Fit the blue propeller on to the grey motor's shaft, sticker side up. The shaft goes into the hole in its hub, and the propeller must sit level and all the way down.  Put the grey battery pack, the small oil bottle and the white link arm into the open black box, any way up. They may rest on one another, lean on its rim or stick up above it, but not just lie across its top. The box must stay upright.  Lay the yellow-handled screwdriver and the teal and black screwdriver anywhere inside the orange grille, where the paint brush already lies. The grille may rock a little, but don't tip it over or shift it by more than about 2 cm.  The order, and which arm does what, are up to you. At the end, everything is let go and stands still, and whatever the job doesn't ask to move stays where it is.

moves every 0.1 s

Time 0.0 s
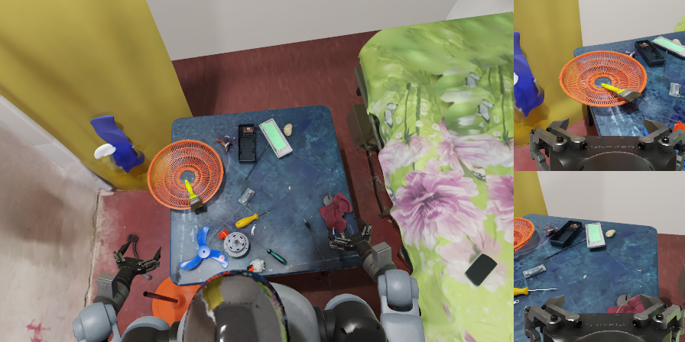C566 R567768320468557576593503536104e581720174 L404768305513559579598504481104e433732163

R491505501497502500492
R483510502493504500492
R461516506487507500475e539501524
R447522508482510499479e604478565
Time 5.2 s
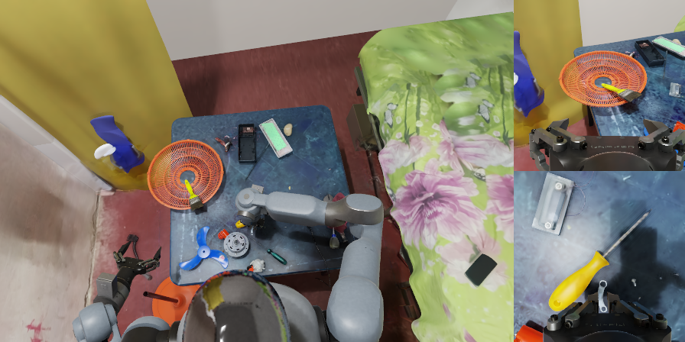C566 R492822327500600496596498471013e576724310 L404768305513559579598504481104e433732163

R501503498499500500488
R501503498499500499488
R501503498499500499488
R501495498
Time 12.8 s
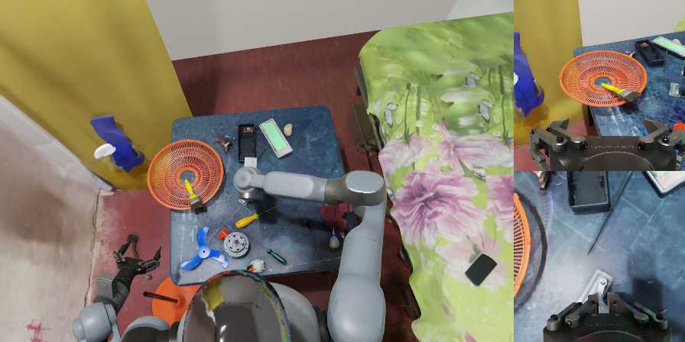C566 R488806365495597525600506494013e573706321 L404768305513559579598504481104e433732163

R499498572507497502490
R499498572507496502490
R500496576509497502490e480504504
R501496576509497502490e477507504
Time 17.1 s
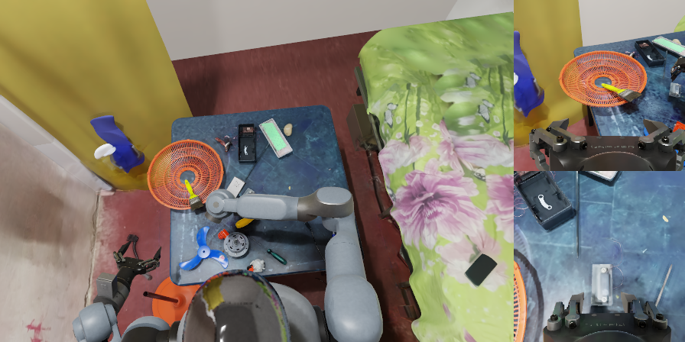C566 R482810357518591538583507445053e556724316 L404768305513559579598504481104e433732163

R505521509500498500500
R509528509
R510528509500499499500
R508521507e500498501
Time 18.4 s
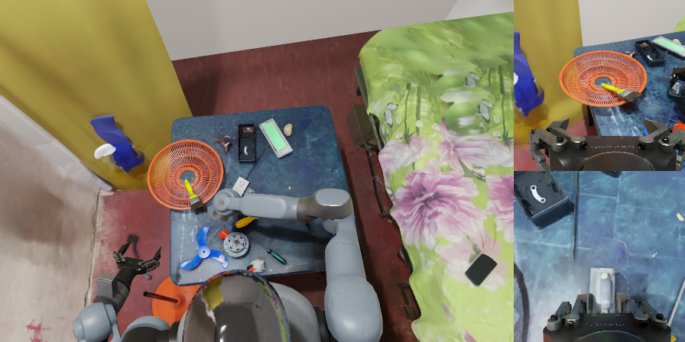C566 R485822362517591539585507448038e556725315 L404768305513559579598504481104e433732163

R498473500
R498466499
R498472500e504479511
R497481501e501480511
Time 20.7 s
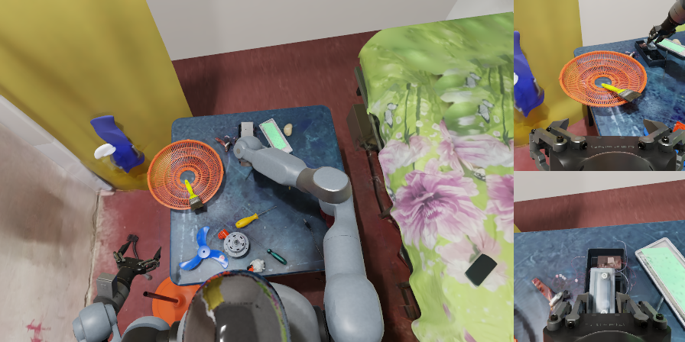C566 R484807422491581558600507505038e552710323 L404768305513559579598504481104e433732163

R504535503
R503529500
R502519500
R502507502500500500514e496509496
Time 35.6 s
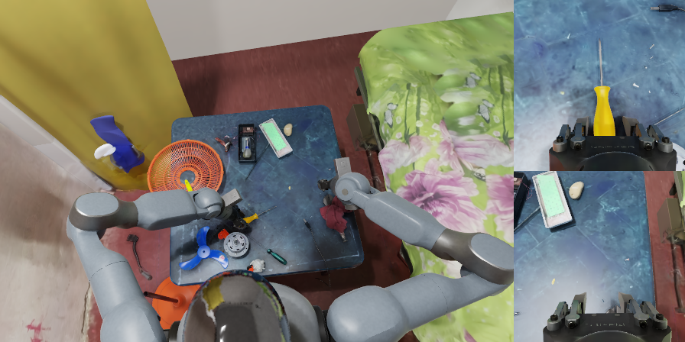C566 R563784363494590543599500514045e628688271 L485820335538593504542487410049e393692302

L502513502
L500505503500499501460
L500502500500500500460
L500501498500500500462
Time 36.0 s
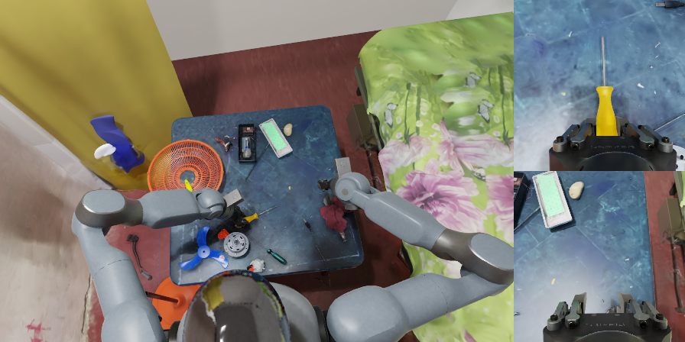C566 R563784363494590543599500514045e628687271 L486823336537593505543488410027e396692305

L500501498500500500474
L500501498499500500474
L500501498499500500474
L500493498
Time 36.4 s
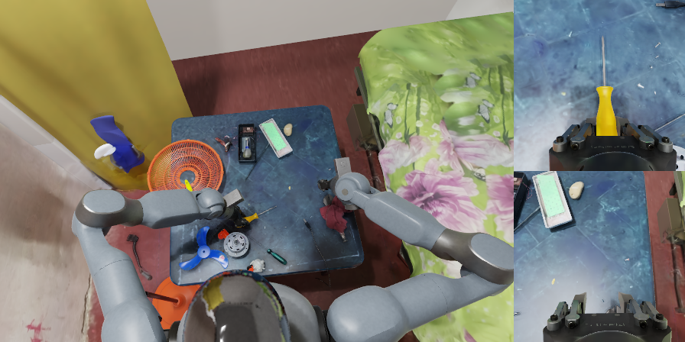C566 R563784363494590543599500514045e628687271 L486823336537593504543487411027e396691305

L500485498
L501472501e499472503
L501464502e499465503
L501472502
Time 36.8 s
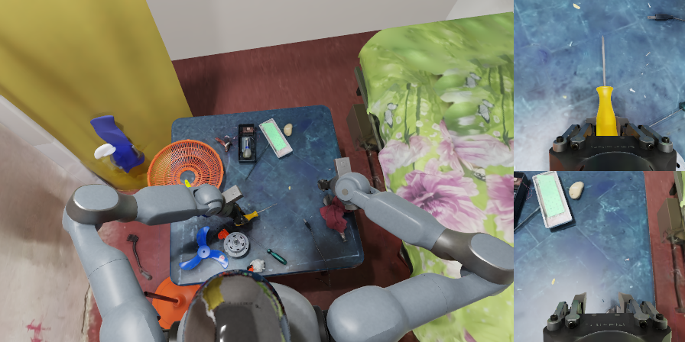C566 R563784363494590543599500514045e628687271 L486812336537593504543487411027e395683305

L501482499
L499492499e503487502
L500496501e505490503
hold
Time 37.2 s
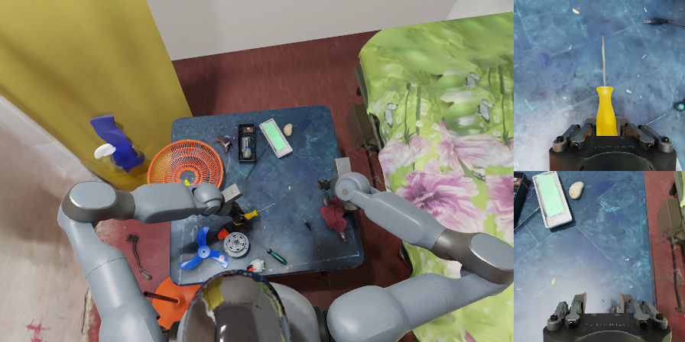C566 R563784363494590543599500514045e628687271 L485809335536593504543487411027e395679305

hold
L502499501
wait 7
L490498507501500500490
L481495514
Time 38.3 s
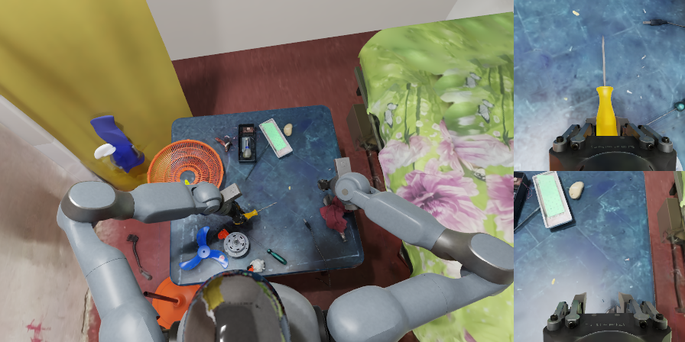C566 R563784363494590543599500514045e628687271 L484809337537593504542487410027e394677305

L462491528502501500490
L450487539503502500490e486477489
L440487546504501501490e486479488
L440487546504502501490
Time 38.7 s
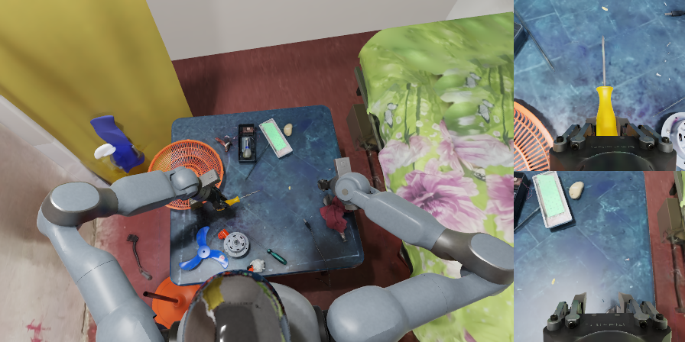C566 R563784363494590543599500514045e628688271 L468804348538592506539490408027e390671301

L439490545504501500490
L439492547504501500490
L438497547504501501490
L437499548504501501490e493516496
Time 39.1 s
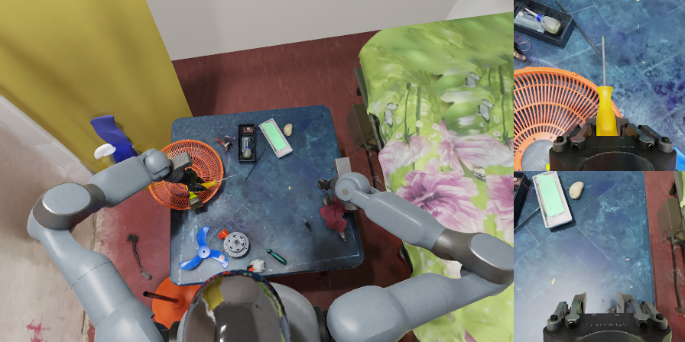C566 R563784363494590543599500514045e628688271 L442800368539592509534495406027e387670299

L436501545503501501490e495524498
L436501546503500500490
L443501544504500500490
L447502540504500501490
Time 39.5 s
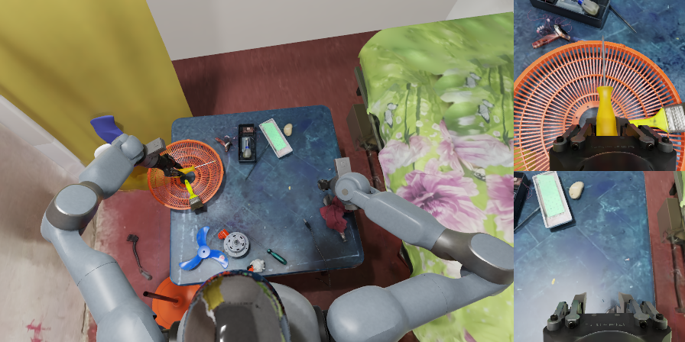C566 R563784363494590543599500514045e628688271 L419801384540591512532498405027e388680300

L462512527
L472521518
L487531507
L493537503
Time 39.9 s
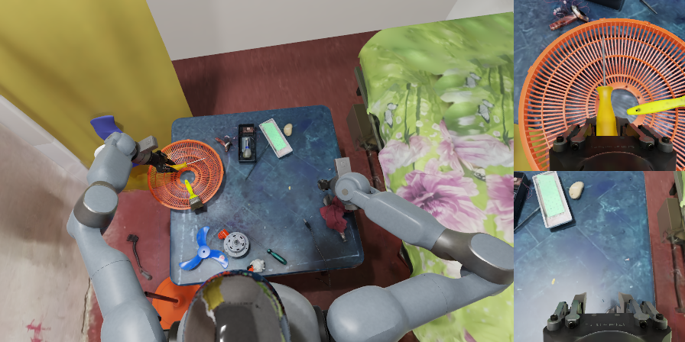C566 R563784363494590543599500514045e628688271 L410810390539591513532500405027e395693304

L496530500
L496520500
L496507502501500500515
L498503500500500500515e498506497
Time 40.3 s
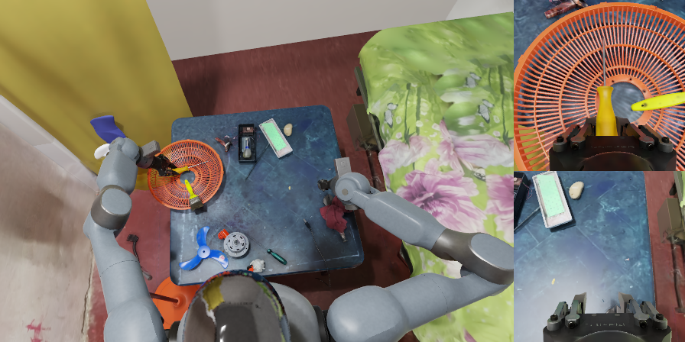C566 R563784363494590543599500514045e628688271 L410817390539591513531501405032e399701305

L499501499500500500512
L498501499500499500505
L497502497
L499501498
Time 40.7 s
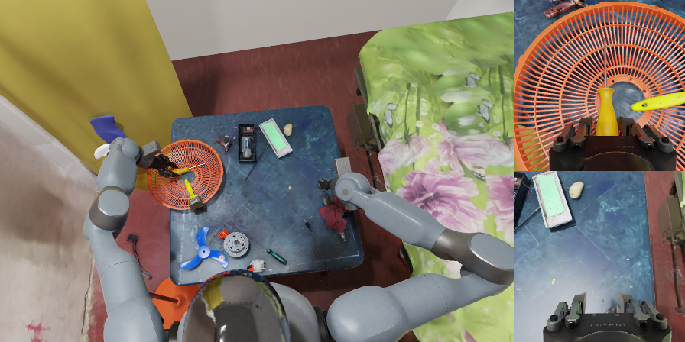C566 R563784363494590543599500514045e628688271 L410817390539591514532501405040e399701304

hold
hold
hold
hold
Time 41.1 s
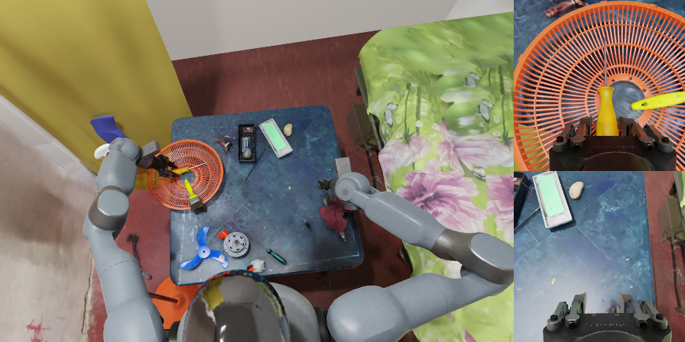C566 R563784363494590543599500514045e628688271 L410817390539591513532501405040e398700304

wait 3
L500489500
L500479500
L503467499
L508462495500502500500
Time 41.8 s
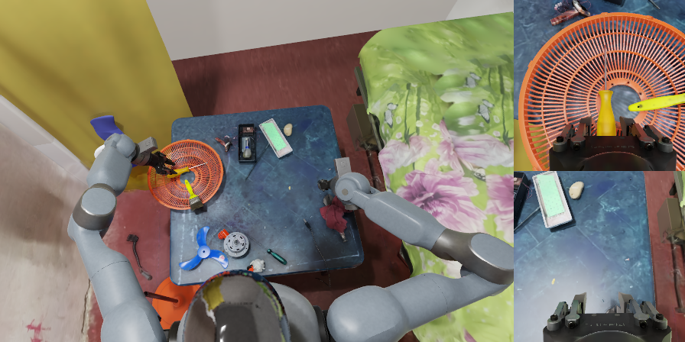C566 R563784363494590543599500514045e628688271 L409807389538591514532501405040e392692302

L519471486500506500500
L528483478500508500500
L543495462499511500500e481481486
L551499454499513501500e481485485
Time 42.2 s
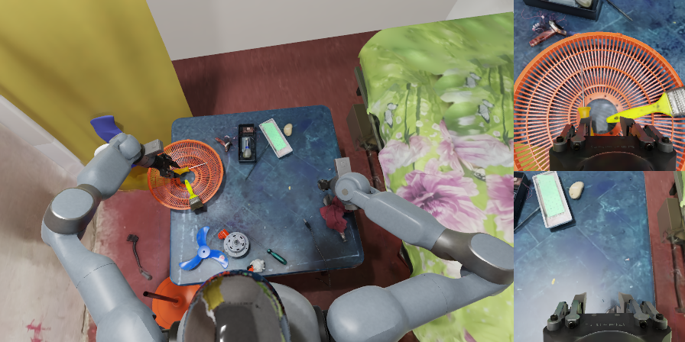C566 R563784363494590543599500514045e628688271 L419801380537592510522502402040e385681298

L560499450499515500500
L561499450500516500500
L557500450500515501496
L555500448499515502500
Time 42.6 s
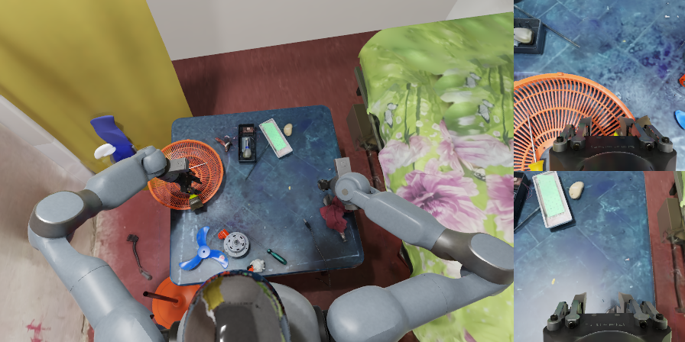C566 R563784363494590543599500514045e628688271 L442801362536593503501503400039e382676295

L555499449499515502500e500501500
L556499449500515501500e502506502
L557500448499515500500
L555501448499515501500
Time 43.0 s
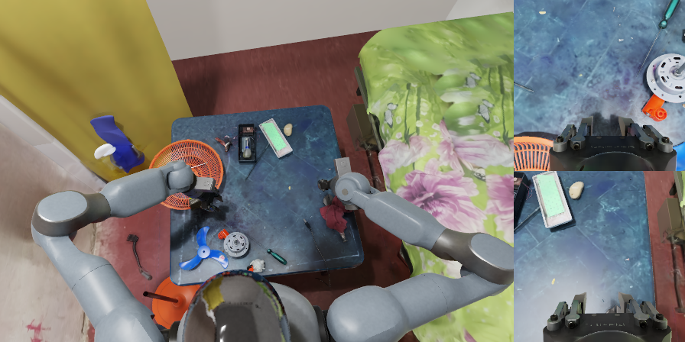C566 R563784363494590543599500514045e628688271 L464801343533594496481502402037e385676297

L555500450500515501500
L553499450500515502500e519510515
L553501450500515502500e524514517
L555502448499515501500
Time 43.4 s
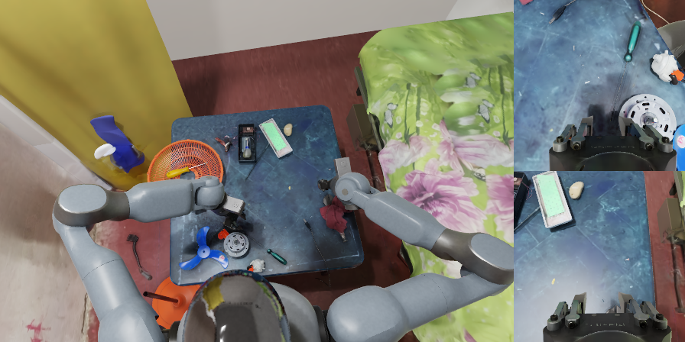C566 R563784363494590543599500514045e628688271 L486802324529595490461502408037e394679305

L552506449499515501500
L552508451500515501500
L545511456500513502500
L541510461500511502500
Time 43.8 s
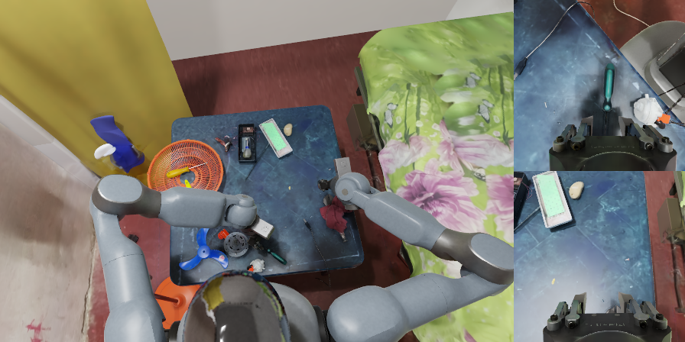C566 R563784363494590543599500514045e628688271 L506805306524596485444501417037e410684313

L527508475500507501500
L517506485499505500500
L506504496
L502502498
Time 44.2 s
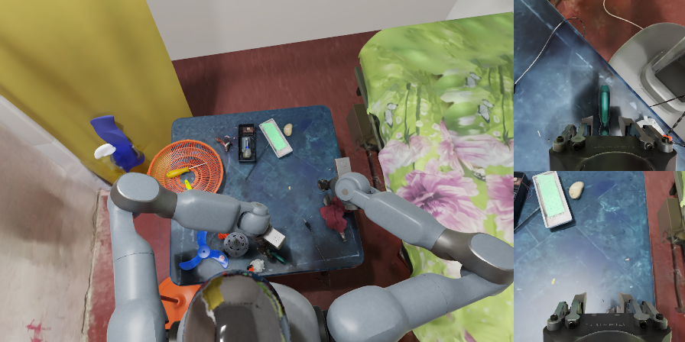C566 R563784363494590543599500514045e628688271 L512807301523596483439500421037e418687316

hold
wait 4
L502512498
L504523497
L504528495
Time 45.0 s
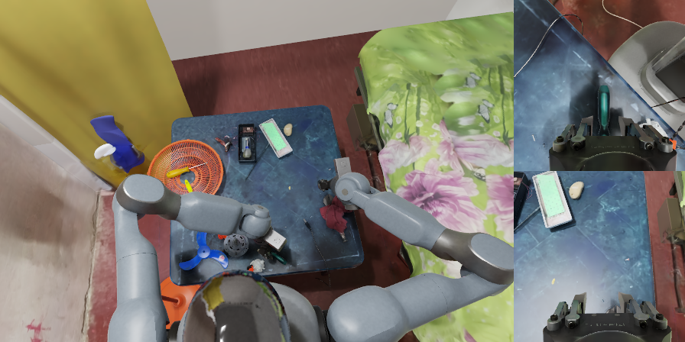C566 R563784363494590543599500514045e628688271 L513813300522596483439500421037e420691316

L505528497
L504521498
L503513499
L502505501501499500462e499509498
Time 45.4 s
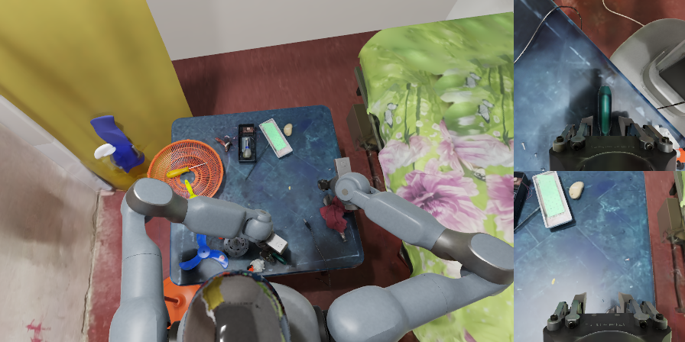C566 R563784363494590543599500514045e628688271 L515820299522596483439500421032e423696315

L501502501501499500462e497506498
L500500500500499500474
L500499500500500500481
L500499500500500500481
L500499500500500500481
L503494502
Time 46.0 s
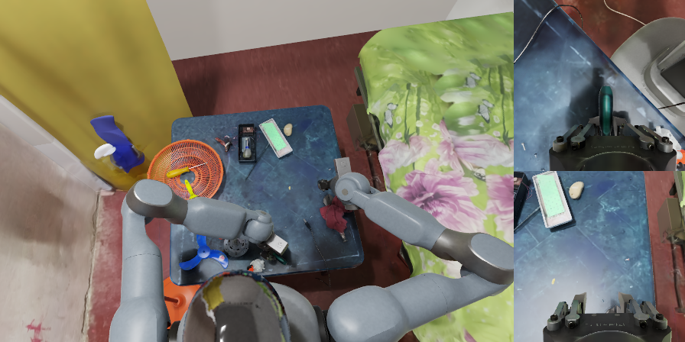C566 R563784363494590543599500514045e628688271 L515820299522596483439500420019e423697315

L506489505
L507476506
L506465505
L505469503
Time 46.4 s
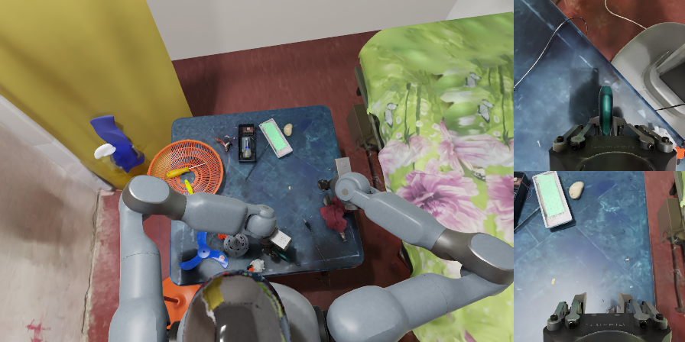C566 R563784363494590543599500514045e628688271 L517811301522596484439500420019e423692316

L503479502e495490500
L501490500
L501496501
hold
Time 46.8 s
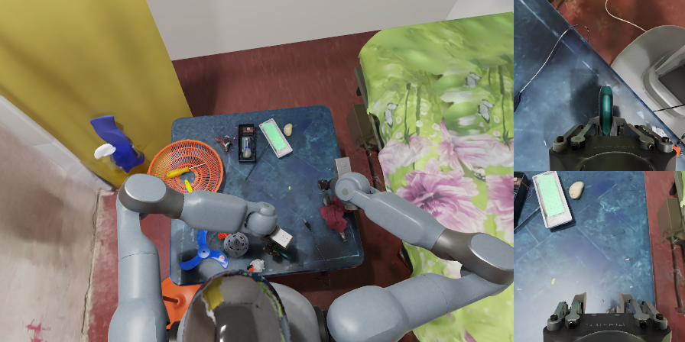C566 R563784363494590543599500514045e628688271 L518807301522596483439500420019e422690316

hold
L491499510
L483497519
L468495538502500501490
L457493551502501502490
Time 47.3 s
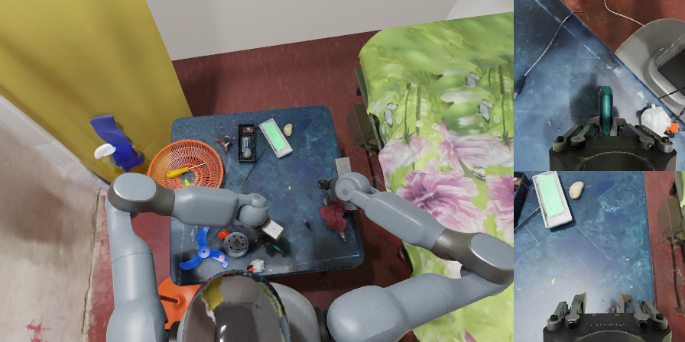C566 R563784363494590543599500514045e628688271 L508805310522596483438500422019e415685315

L451493559502500503490
L451493559503500503490e473489490
L450494559503500502490e473496490
L452494558502500501490
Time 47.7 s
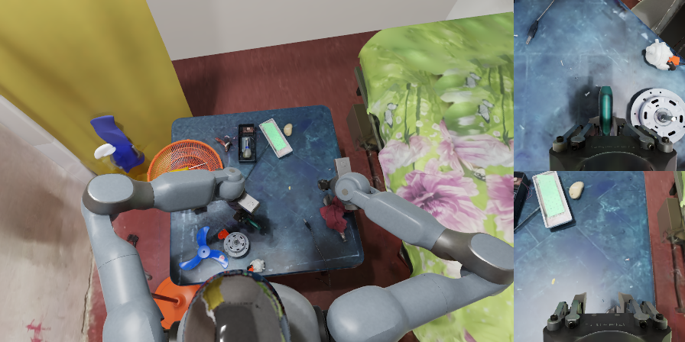C566 R563784363494590543599500514045e628688271 L488803331518597485436500423019e405680311

L451496559502500502490
L450498560503500503490
L448499560503500503490e491508496
L448499560502500502490e493513497
